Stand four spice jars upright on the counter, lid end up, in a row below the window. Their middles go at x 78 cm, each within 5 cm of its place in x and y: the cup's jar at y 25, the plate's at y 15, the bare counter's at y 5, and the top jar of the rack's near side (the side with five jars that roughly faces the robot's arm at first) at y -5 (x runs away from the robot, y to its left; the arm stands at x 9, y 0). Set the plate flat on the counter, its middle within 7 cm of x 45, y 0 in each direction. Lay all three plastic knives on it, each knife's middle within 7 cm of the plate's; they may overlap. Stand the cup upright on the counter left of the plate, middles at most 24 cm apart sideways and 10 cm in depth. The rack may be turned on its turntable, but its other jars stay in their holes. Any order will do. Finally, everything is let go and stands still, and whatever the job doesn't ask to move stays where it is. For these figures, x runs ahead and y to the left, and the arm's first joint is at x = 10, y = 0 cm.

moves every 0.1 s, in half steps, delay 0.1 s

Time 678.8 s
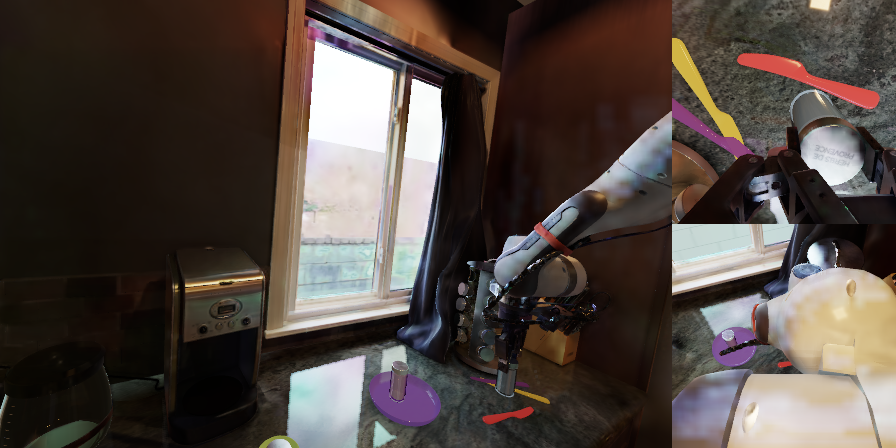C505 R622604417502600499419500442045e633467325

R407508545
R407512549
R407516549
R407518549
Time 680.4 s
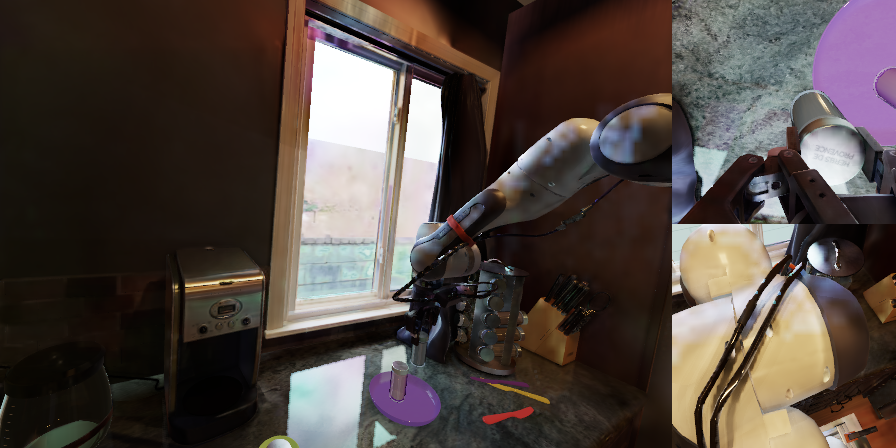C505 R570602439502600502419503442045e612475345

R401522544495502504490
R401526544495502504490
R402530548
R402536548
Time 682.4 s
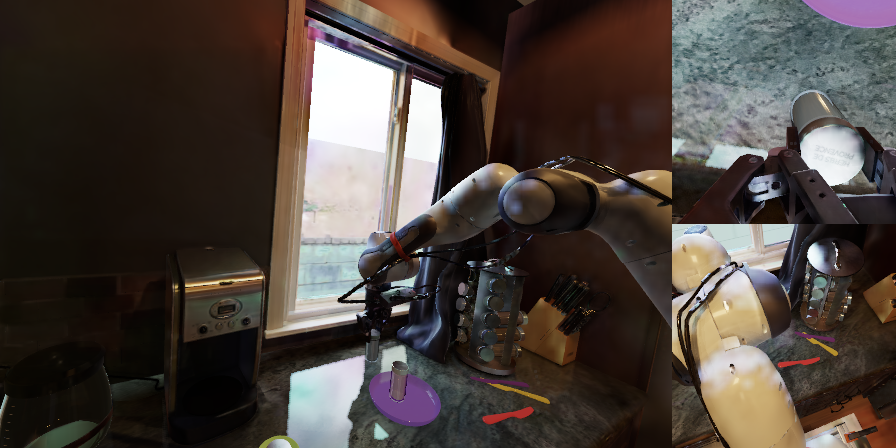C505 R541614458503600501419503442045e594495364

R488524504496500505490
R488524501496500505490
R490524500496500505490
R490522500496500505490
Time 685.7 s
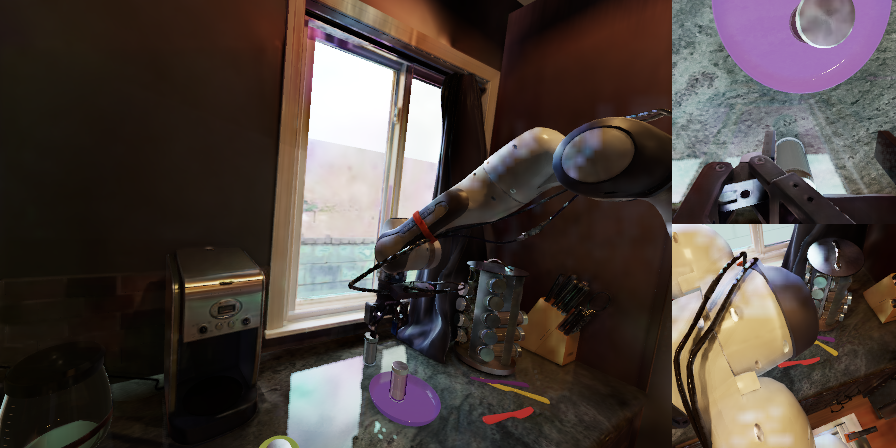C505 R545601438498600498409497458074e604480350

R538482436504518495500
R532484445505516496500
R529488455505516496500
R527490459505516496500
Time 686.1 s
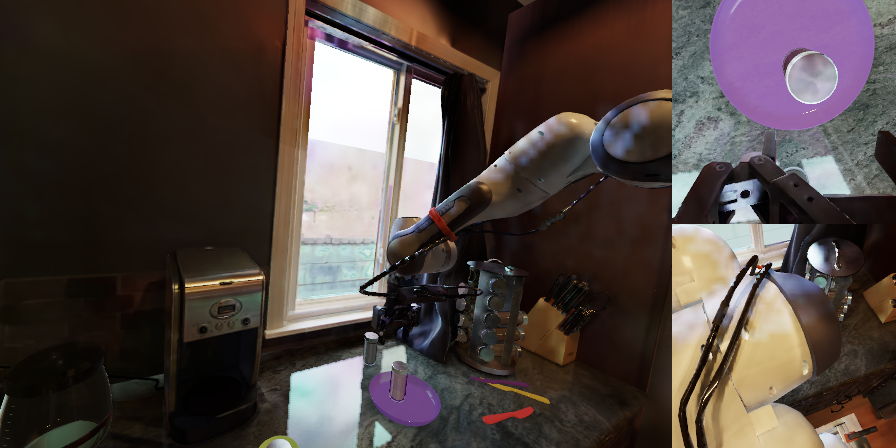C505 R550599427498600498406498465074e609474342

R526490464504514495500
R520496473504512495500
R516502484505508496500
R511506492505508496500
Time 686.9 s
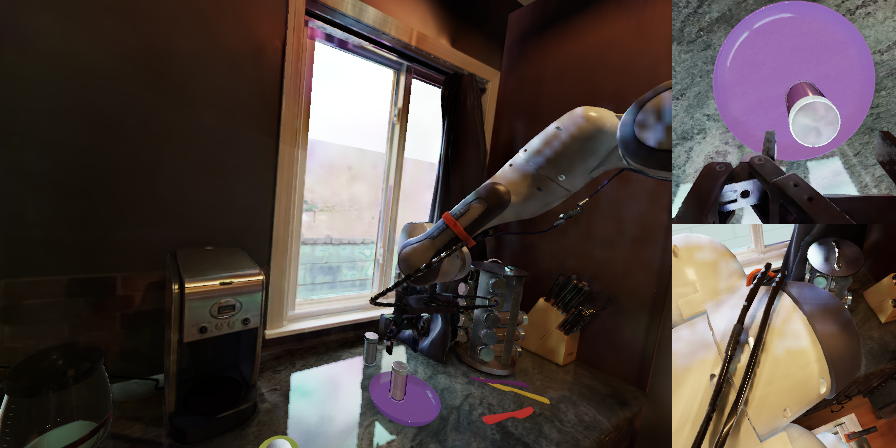C505 R553602420499600498404498471074e612472338

R504498502505504496500
R504496505505504496500
R503492508504504495500
R503492508502504496500
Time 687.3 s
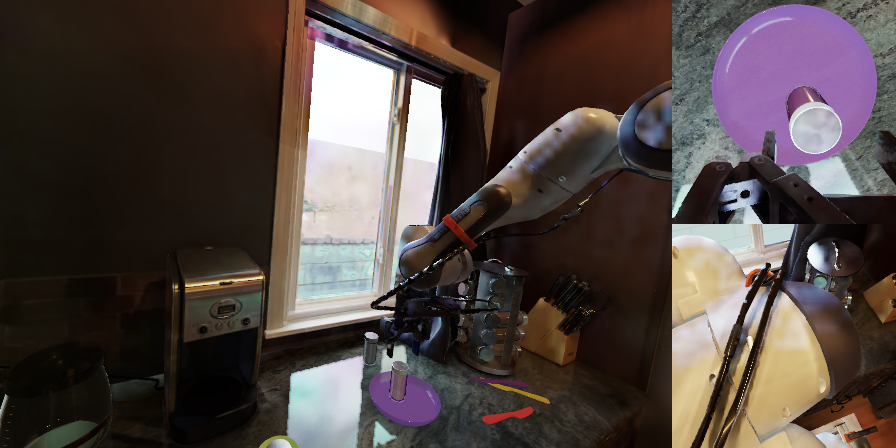C505 R554603419499600498404498472074e612472338

R503492508502504496500
R502492506
R501494504
R500496503
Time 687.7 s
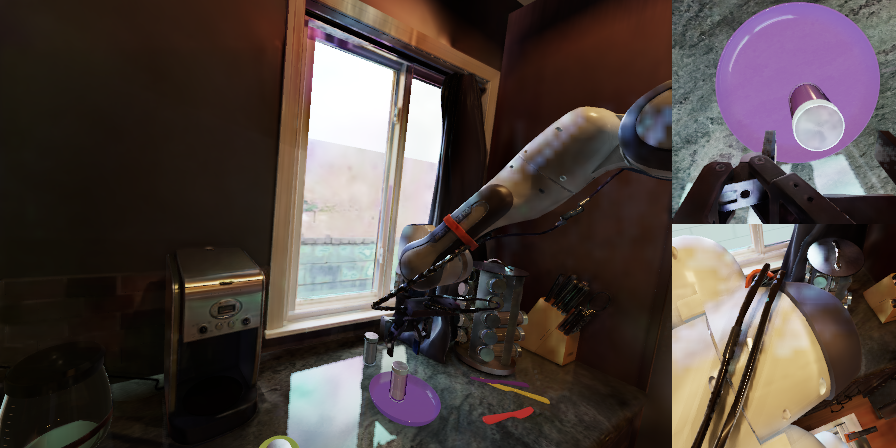C505 R554602419500600500404500473074e612472338

hold
hold
hold
hold
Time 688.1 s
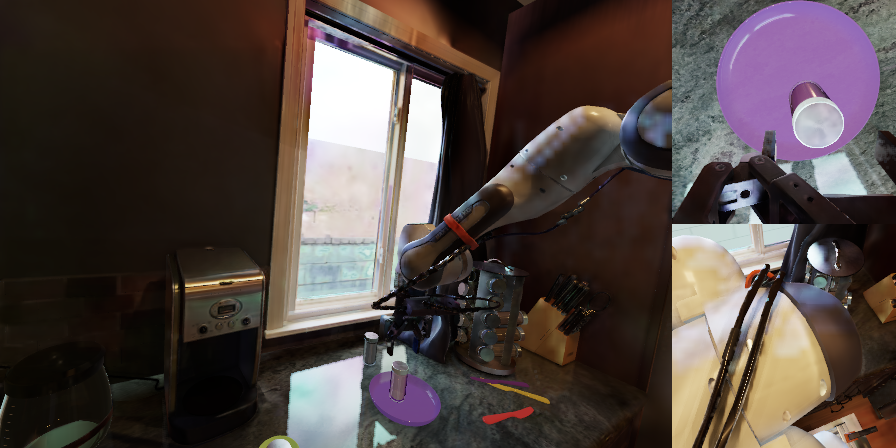C505 R554602420500600500403500474074e612472338

hold
R498524504
R496542505
R495544506
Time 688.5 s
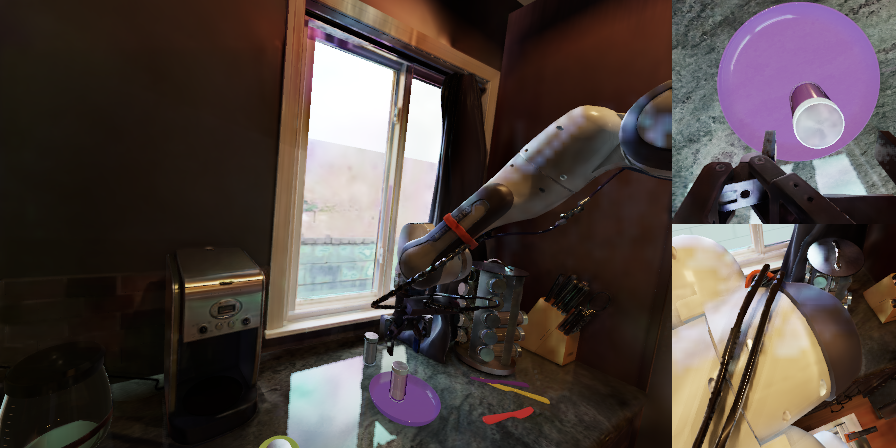C505 R554602419501600499403500474074e611472338

R493552510
R491550511
R489548513
R488544511
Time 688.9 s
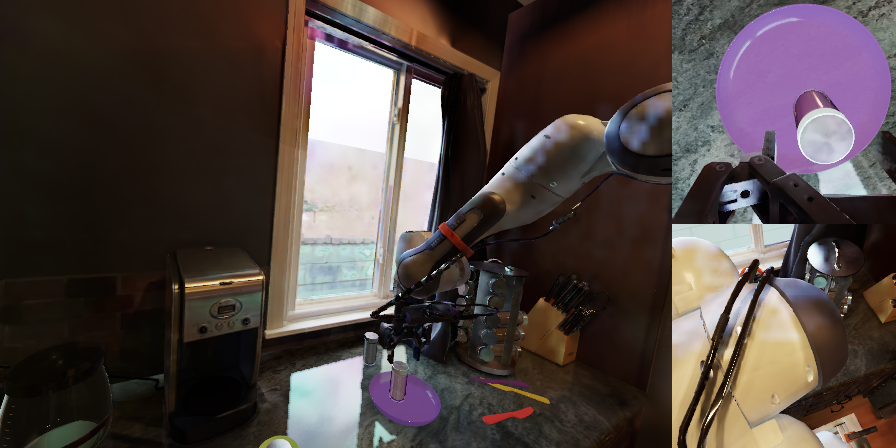C505 R555608419502600498404502474074e609473340

R488538511
R489532508
R489530508
R489530508
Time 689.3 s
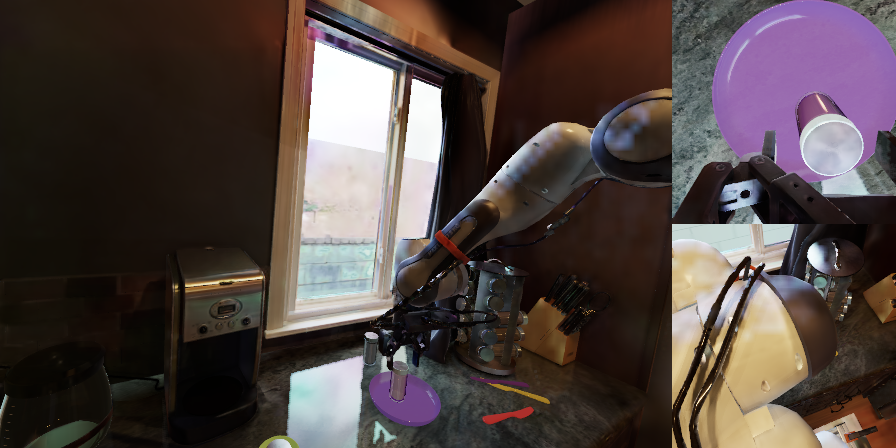C505 R555612419503600499404502474074e607475342

R489530508
R487526507
R487520507
R487514507502500506500
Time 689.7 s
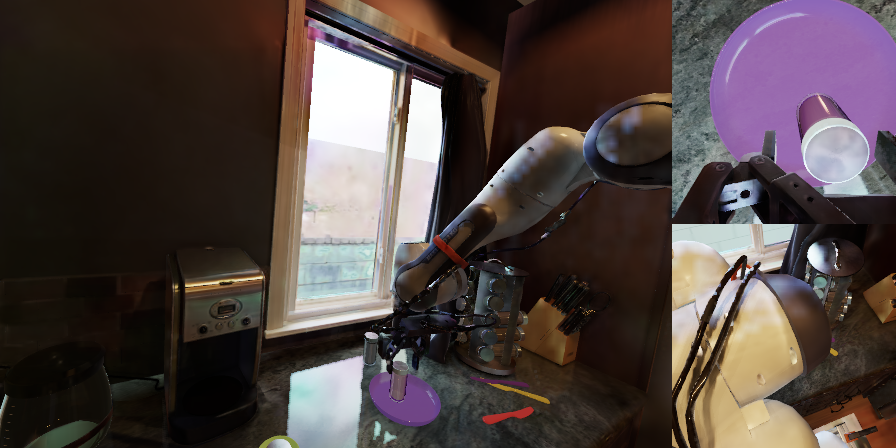C505 R555614420503600499404502474074e606476344

R487512507502500506500
R487512507502500506500
R491512504
R494510502
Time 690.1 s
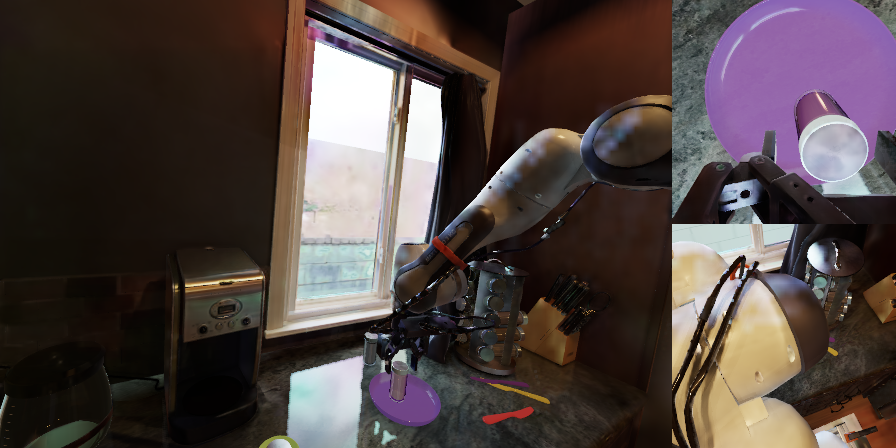C505 R554615420501600500403501474074e605476344

R498504501
hold
hold
R501496502
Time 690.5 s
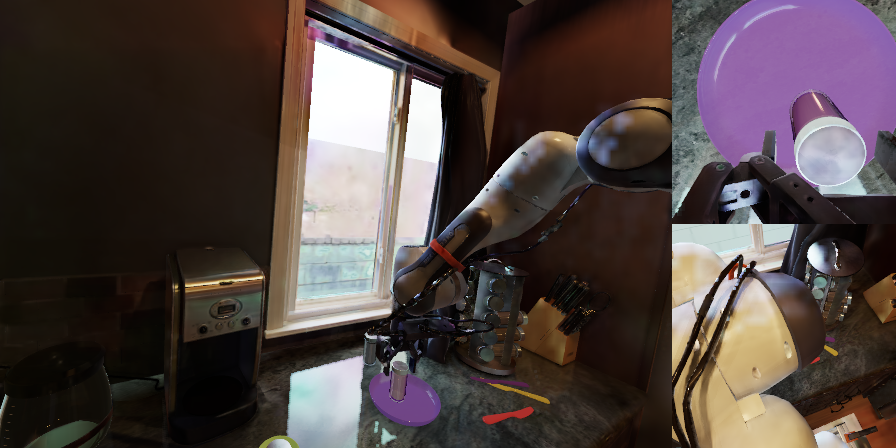C505 R553616420500600500403500474074e605477345

hold
hold
hold
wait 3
R502498499500500500460
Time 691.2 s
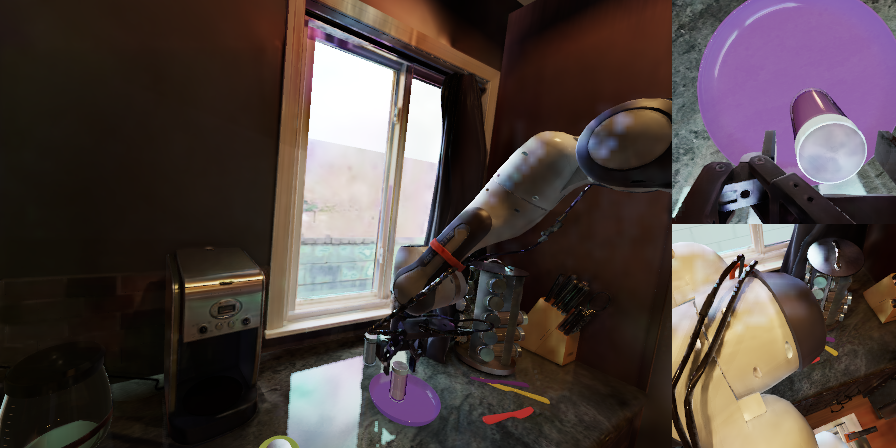C505 R553616421500600500404500474074e605477345

R502498499500500500460
R502498499500500500460
R502498499500500500460
R502498499500500500460
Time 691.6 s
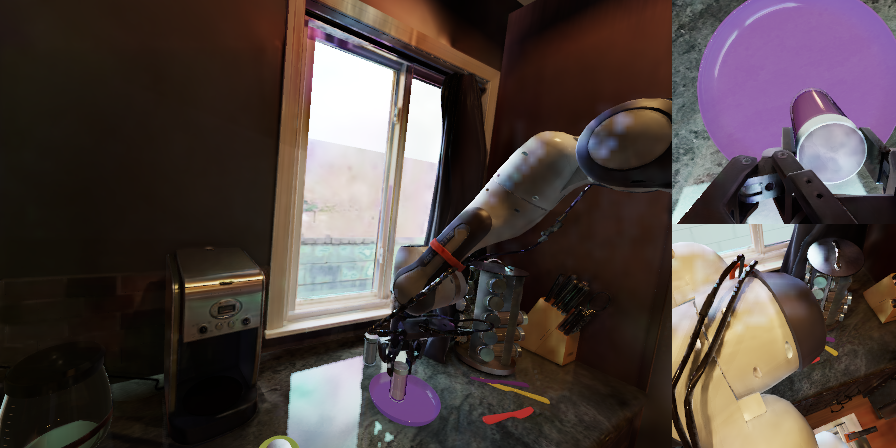C505 R553616421500600500404500474048e605477345

R503498498500500500460
R503498498500500500460
R502498499500500500460
R502476499
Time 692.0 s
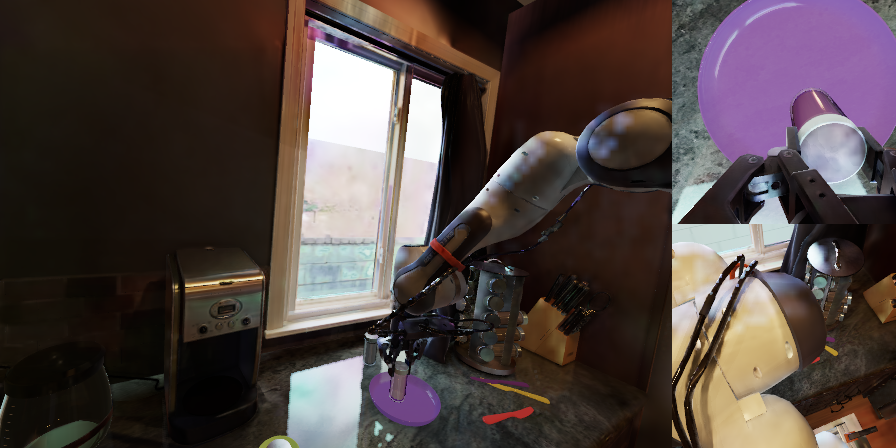C505 R553616421500600500404500474045e605476345

R500454497
R502436496
R504426495
R505442496
R506464498
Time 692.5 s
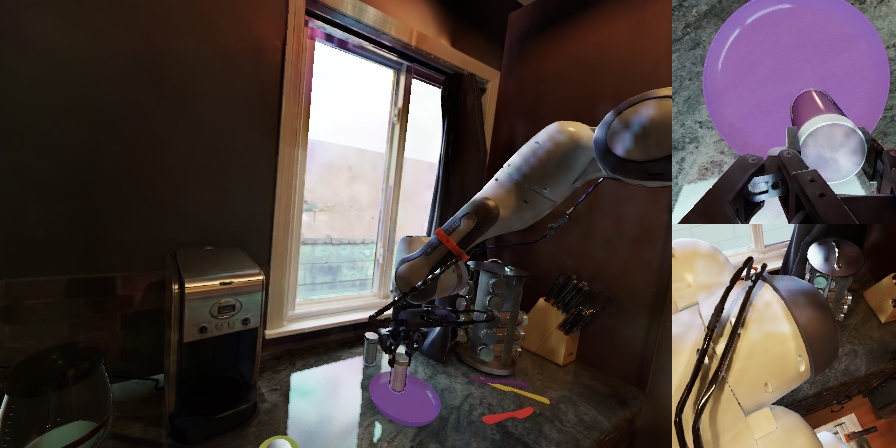C505 R553609421499600500404499474045e608474342

R506484498
R509498499
R509502499
R507502500
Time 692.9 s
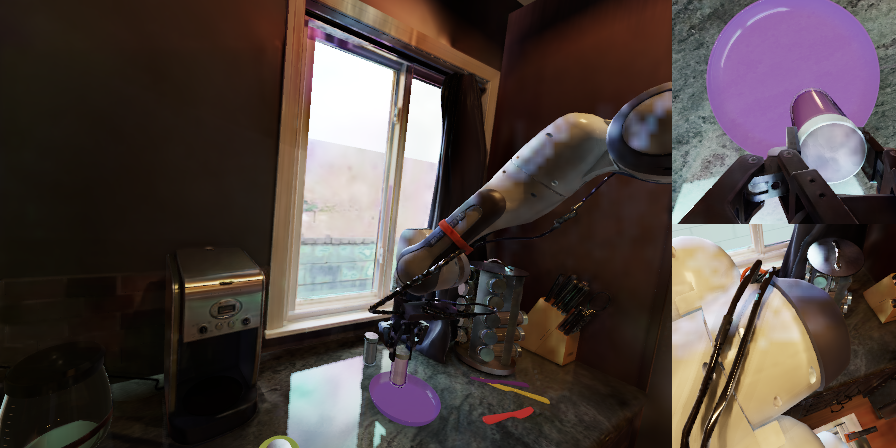C505 R553605420499600500404499474045e610473340

R504500502
hold
hold
hold
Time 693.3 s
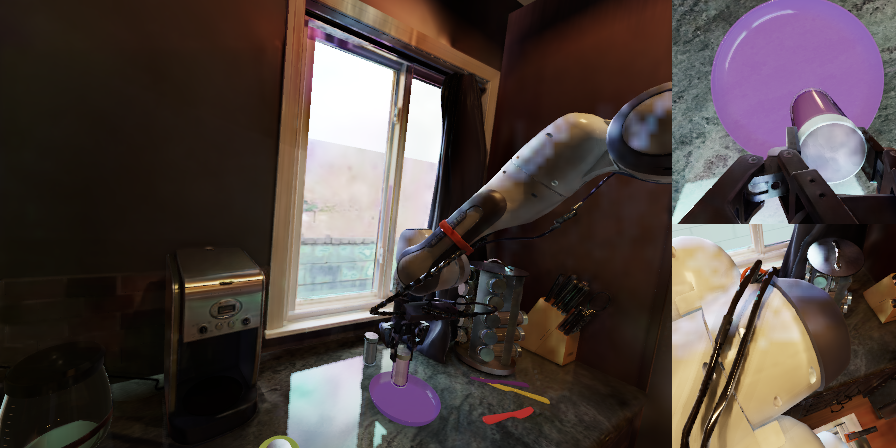C505 R553606420500600500404500473045e610473340

hold
R490470517
R481438531
R459440546500498500490
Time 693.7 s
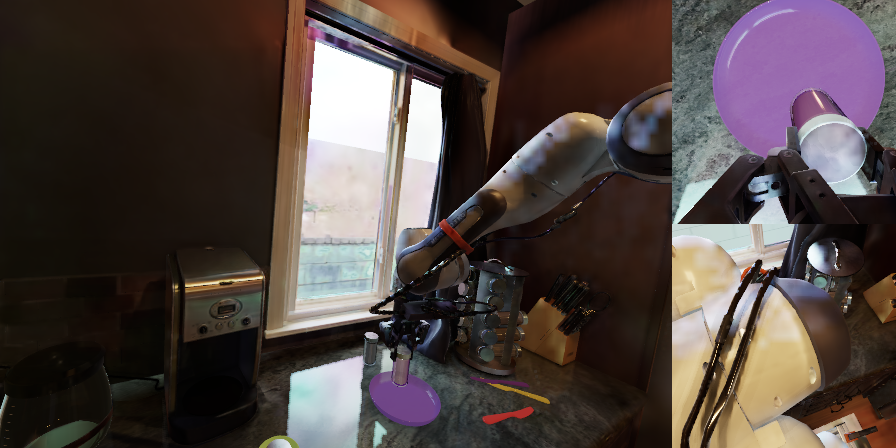C505 R553604421500600500404500473045e610473340

R444452553
R433482553500494500490
R423510553500492500490
R413532553499490498490
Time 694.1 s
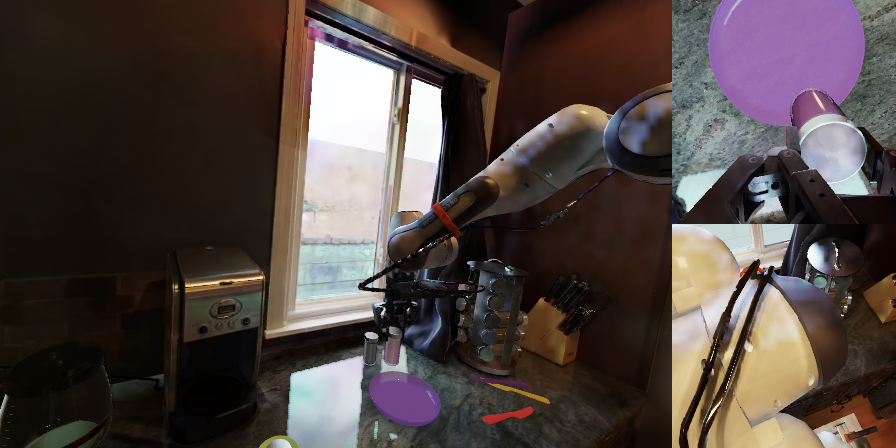C505 R547595428500600501404500473045e608474341

R410544553497490500490
R408548554497488500490
R409546555497488500490
R408546554497488500490
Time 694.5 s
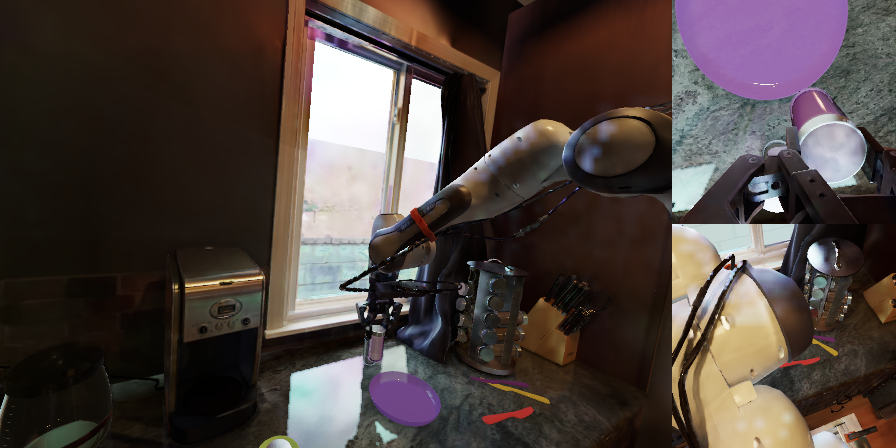C505 R537599435501600501405501470045e601480348

R408544554498488501490
R411548551498488501490
R418550547497488502490
R432546536497490502490
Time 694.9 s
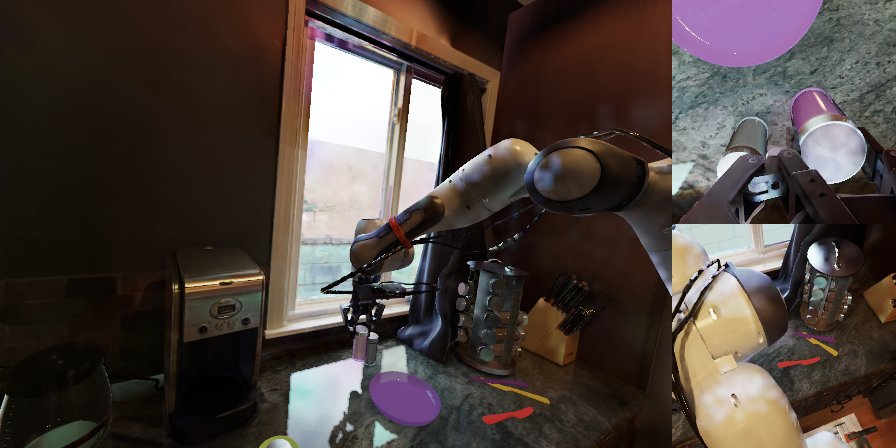C505 R526603442501600501406501467045e594488355

R447548529497490502490
R457546519497492502490
R465544513497492502490
R469540508497492502490
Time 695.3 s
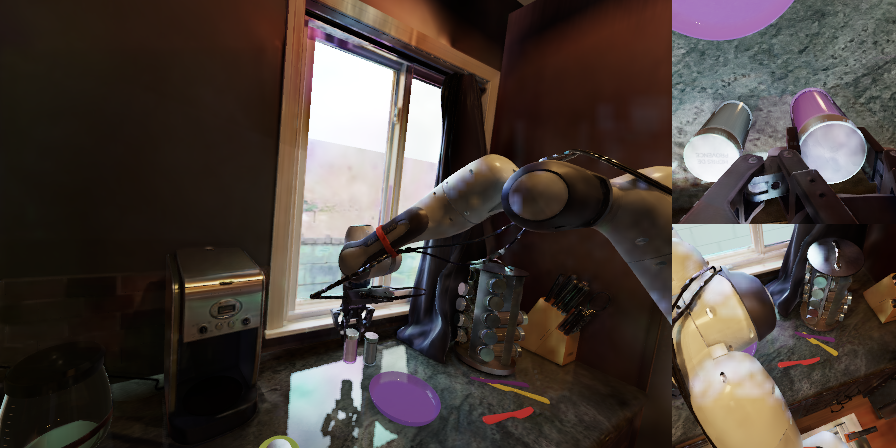C505 R521609446502600501406502465045e589494360

R472534505497492502490
R475526503497494502490
R478524501498494504490
R480526500498494504490
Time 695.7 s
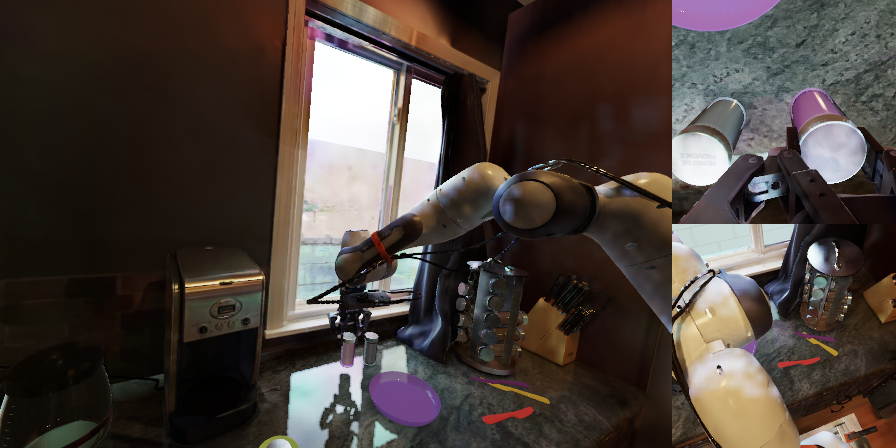C505 R519612448502600501407502464045e587498362

R482530498498494504490
R482530498498494504490
R482526498498494504490
R480520500499494506490
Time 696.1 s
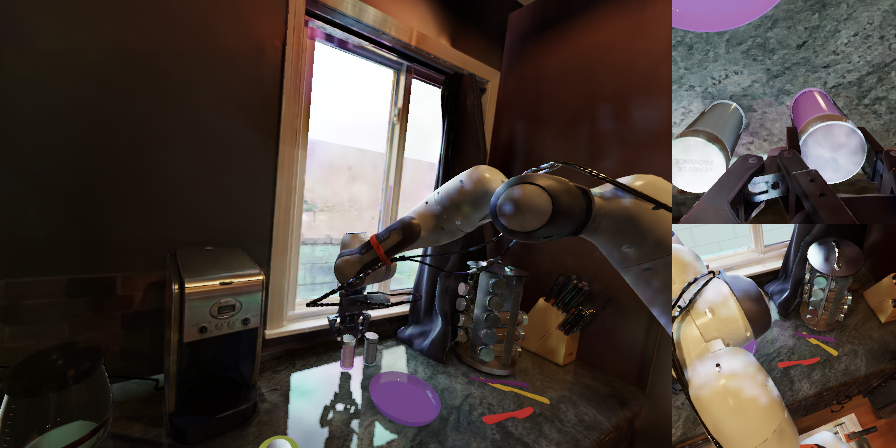C505 R520614448503600500407502464045e587499362

R480516500499494506490
R480514500499494506490
R480514500499494506490
R483512500499496506490
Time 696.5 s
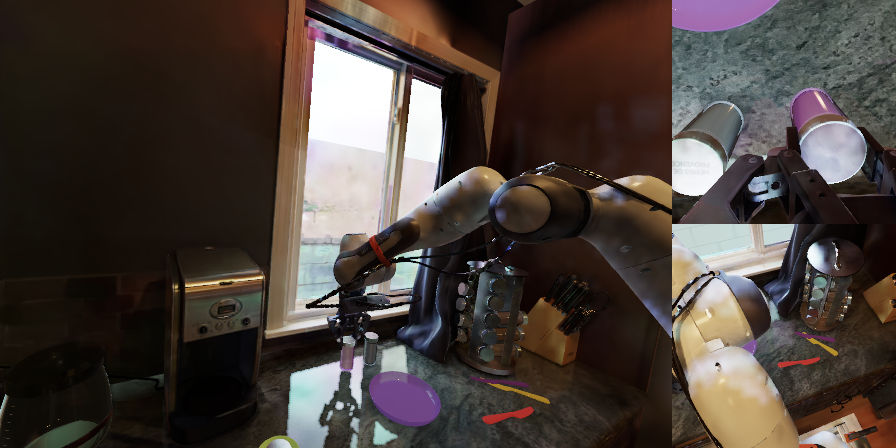C505 R519615447503600500407502463045e586499362

R486510501
R491506501
R497502502501500502523
R500500500500500500523
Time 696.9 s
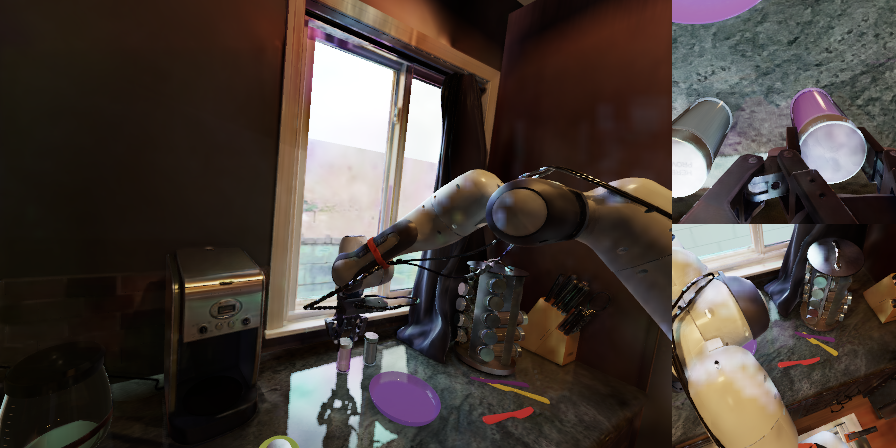C505 R517617448501600500408500462045e586500363

R502500499500500500523
R502500499500500500516
R503500498500500500507
hold
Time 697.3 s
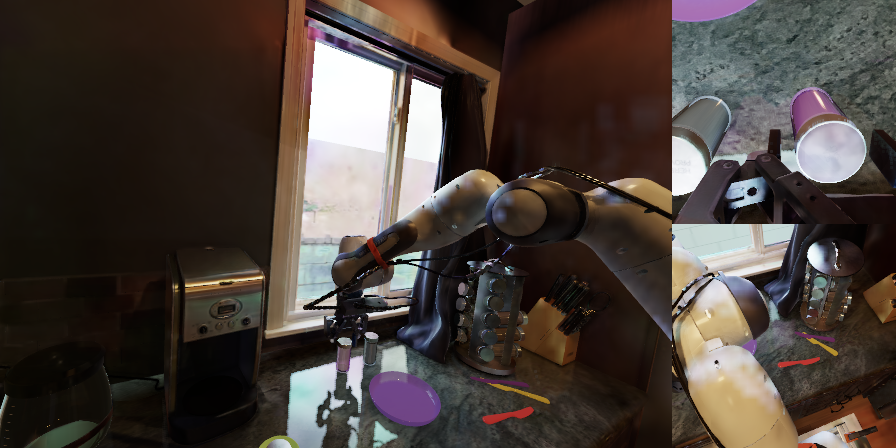C505 R517617448500600500408500462068e586500363

hold
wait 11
R502458496
R503422490500500497500
R513420463501498492500
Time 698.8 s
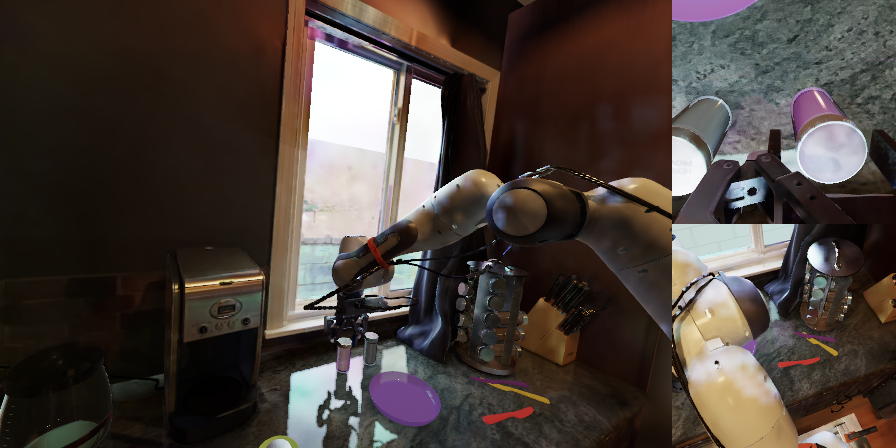C505 R517615448500600501408500462068e586499362

R527434434504498485500
R536466410506496478500
R544492397509498474500
R548506396510498473462
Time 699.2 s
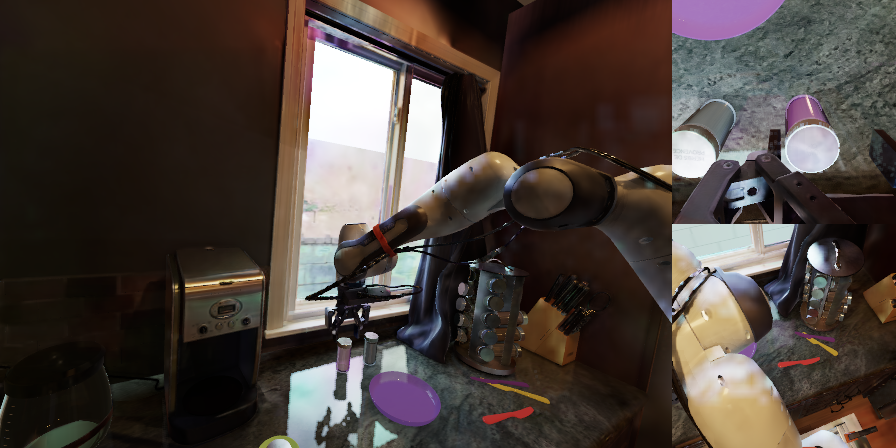C505 R518607441504600502409504459068e588493357

R549512403514498475462
R549512411515500477465
R549510413515500477475
R547508415515500479485
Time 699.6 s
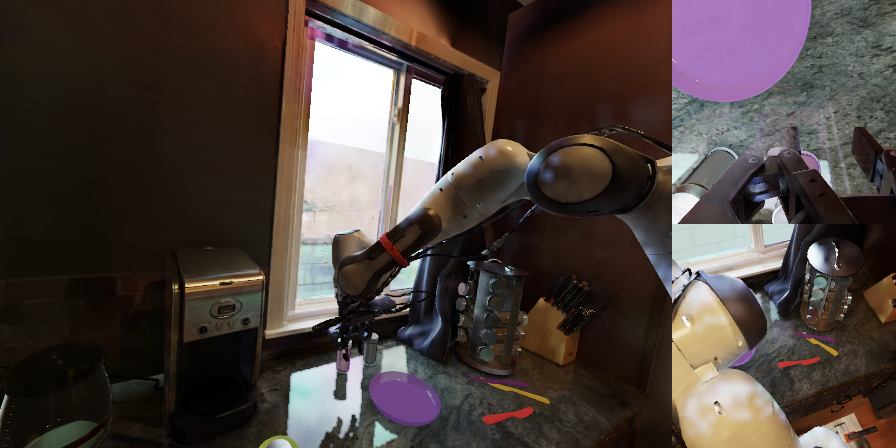C505 R523610425516599506412517457040e589487349

R544508421515500479495
R535502445512500486500
R530502456513500488500
R529500465512502489500
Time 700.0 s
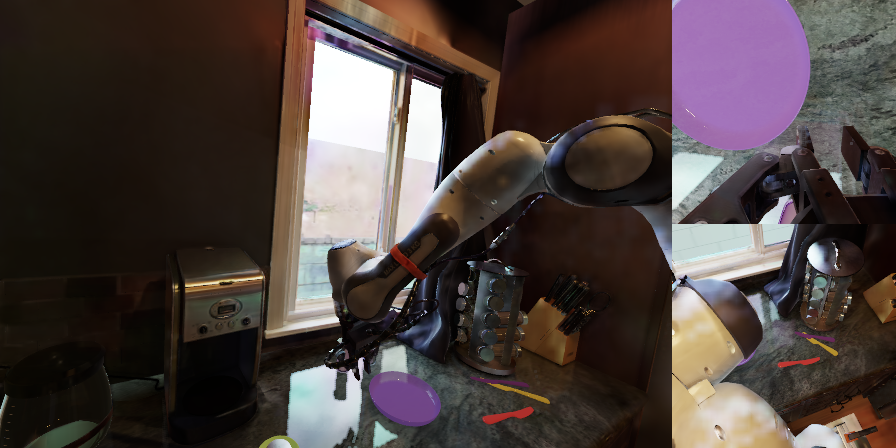C505 R528614413525596510415526455029e589483344

R527502469512502489500
R521500475510502490500
R518502484511502492500
R516504496511502495500
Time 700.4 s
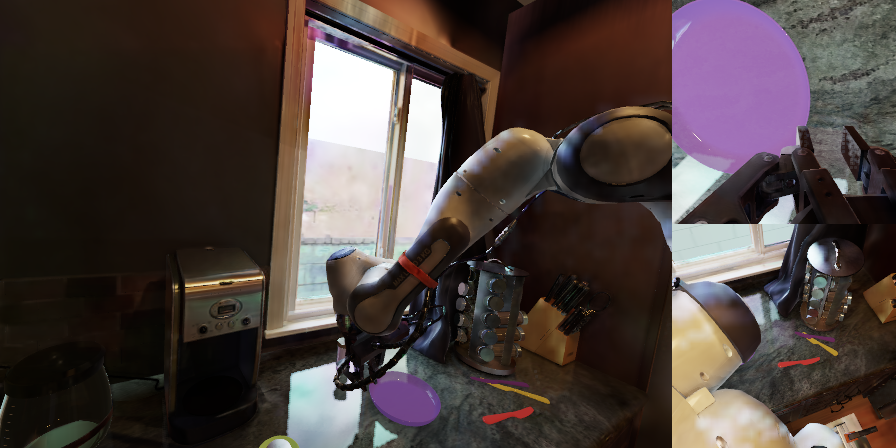C505 R531616407529595512416531455029e590482341

R514504502509502496500
R514506505509502496500
R510506507509504496500
R509506506509504496500
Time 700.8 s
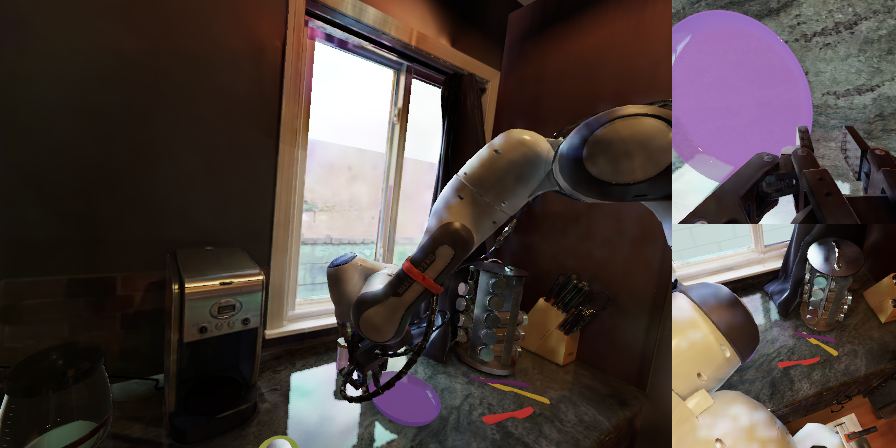C505 R533618405531594513417533455029e590482341

R505506506510502497500
R501504509509502499500
R500500510509502499500
R499496513509504499500
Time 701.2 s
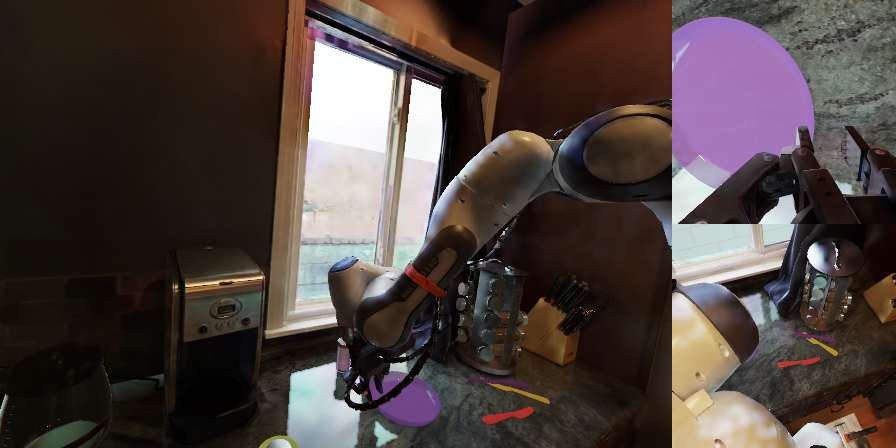C505 R534619404531594513418534455029e590482340

R498494514509504499500
R498494514509504499500
R498494514508502497500
R497496512506502498500
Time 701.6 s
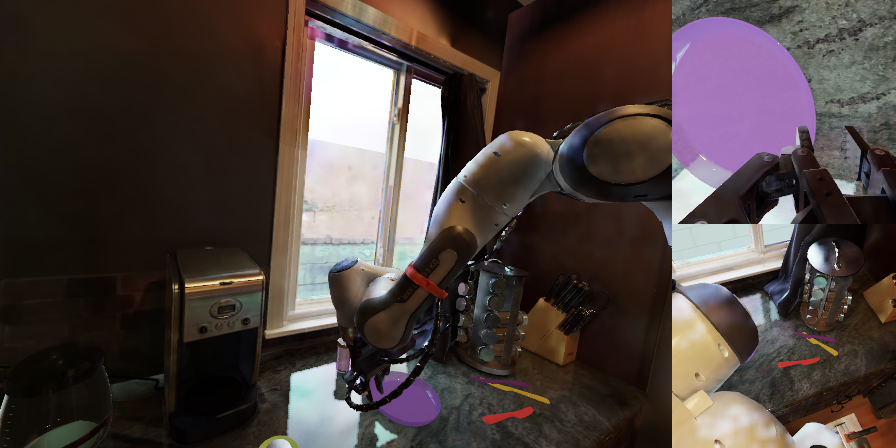C505 R535619404531594514417535456029e589482340

R496496508
R496498508
R496498505
R496500505
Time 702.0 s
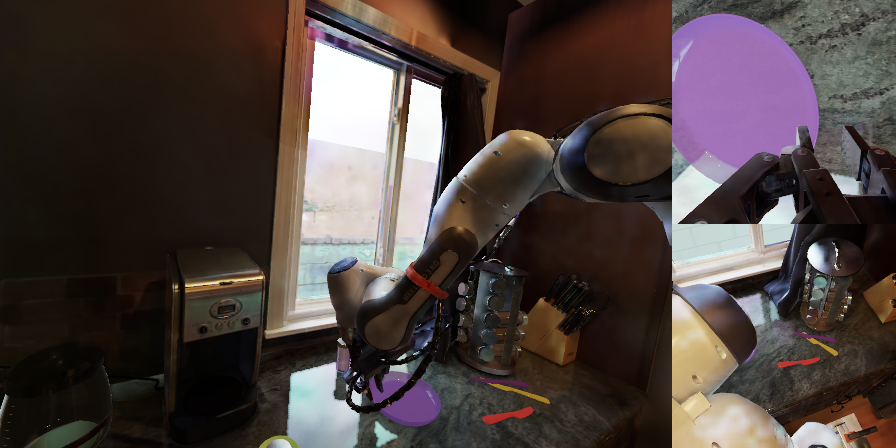C505 R534619405532593516417536457029e589482340

hold
hold
hold
hold
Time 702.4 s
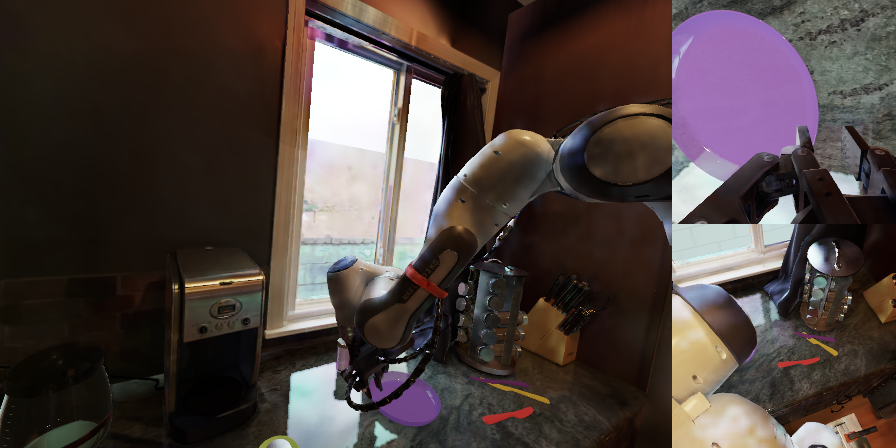C505 R534619405532593517417536457030e589482340

hold
hold
hold
hold
hold
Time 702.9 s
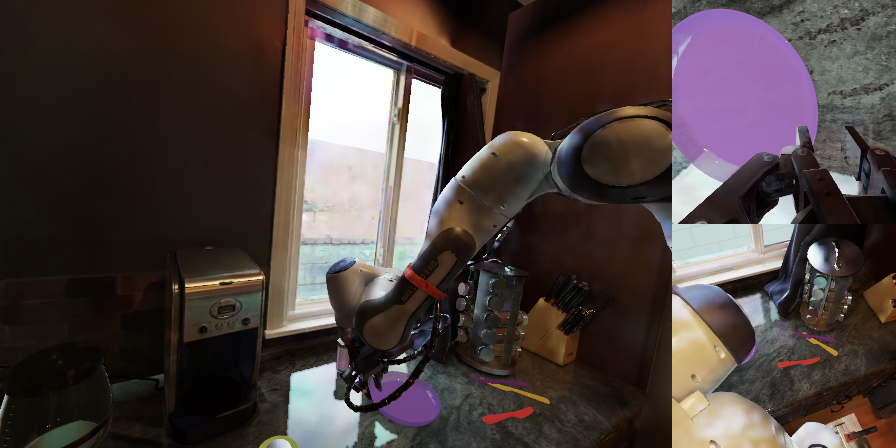C505 R534619406532593517417536457030e589482340

hold
R507516503
R509530506
R509532506
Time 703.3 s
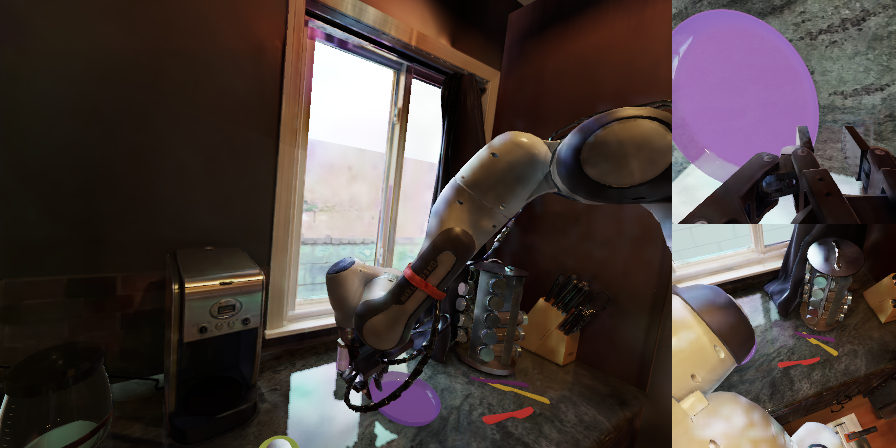C505 R534620406533593516417536457030e588483340

R509538509
R505536511
R504534512
R504530512
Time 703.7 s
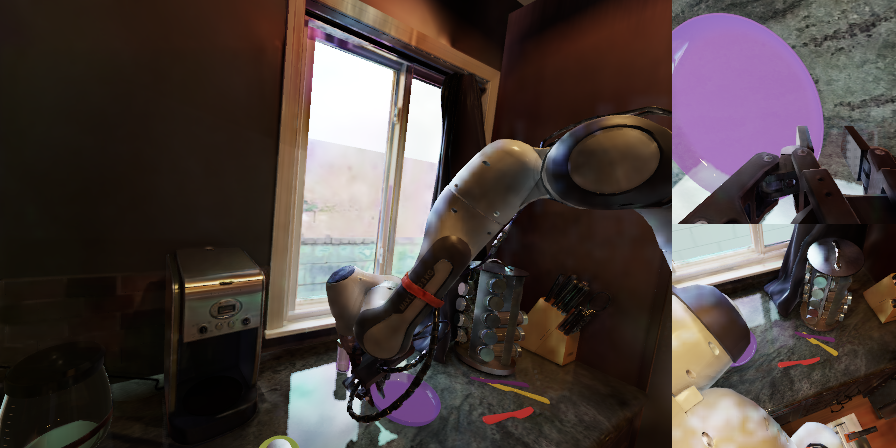C505 R536624406534593516418538457030e586485341

R503526510
R503522510
R501522509
R501522509
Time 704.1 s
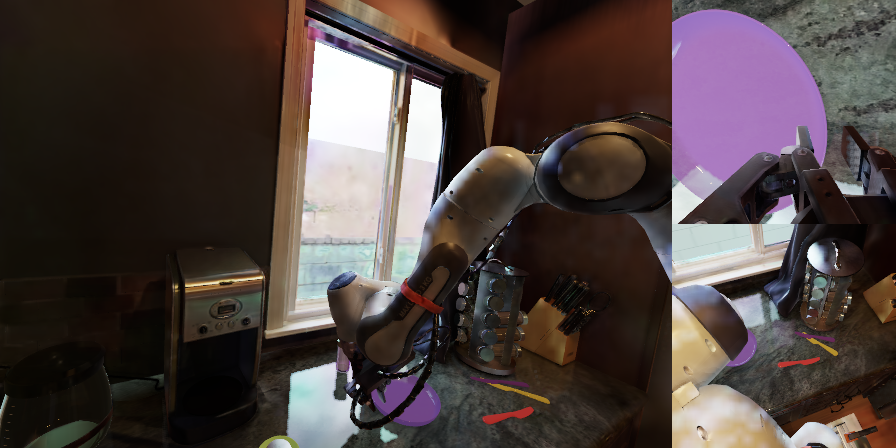C505 R537627406534593516418538457030e585486343

R501520509
R500516507
R499510506
R497506507
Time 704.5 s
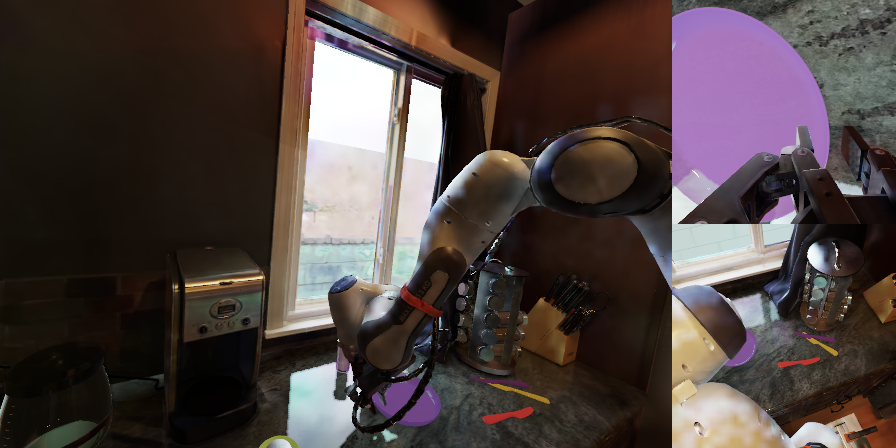C505 R538630407534593516418538457030e584487343

R496504505
R500504503
R502504499
R502504496
